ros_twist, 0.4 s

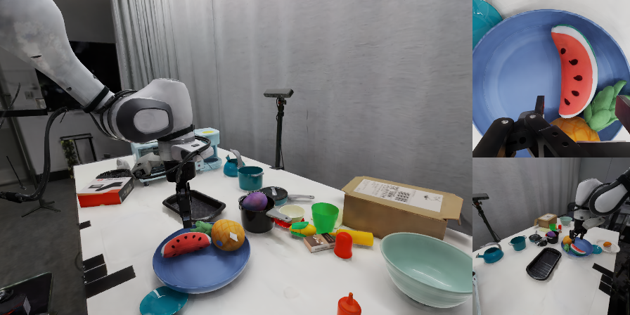R 528 59 114, -1 -2 -100, 34 94 -3, 73. Camera 353 -469 440, 52 80 -29, 83 -56 -5

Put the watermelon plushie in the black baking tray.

twist: {linear: {x: 0.000, y: 0.001, z: 0.000}, angular: {x: 0.00, y: 0.01, z: -0.01}}
gripper: {position: 0.073}
